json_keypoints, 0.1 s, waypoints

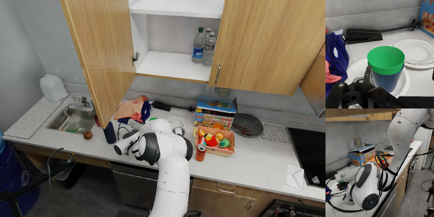R 729 265 123, 91 -30 -29, -32 -95 -3, 88. Camera -143 -23 1122, 72 16 -67, 22 -98 0
{"arm": {"points": [620.4, 301.4, 157.8, 747.0, 316.3, 124.6, 711.9, 213.8, 121.8]}}

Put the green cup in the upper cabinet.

{"arm": {"points": [615.3, 315.9, 152.3, 739.8, 336.7, 114.8, 710.1, 232.6, 114.8]}}
